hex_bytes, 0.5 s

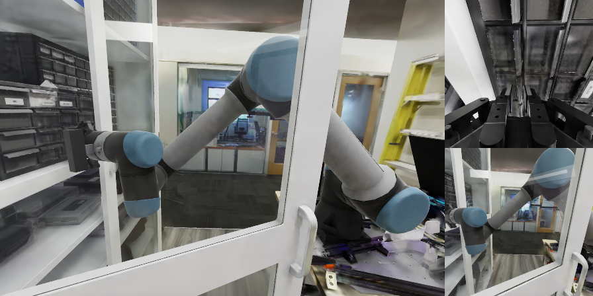R -408 113 510, -88 9 46, -8 -100 4, 16. Camera 166, 1 20 98, 100 -5 0

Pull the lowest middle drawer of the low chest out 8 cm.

82680782F800800800CF6
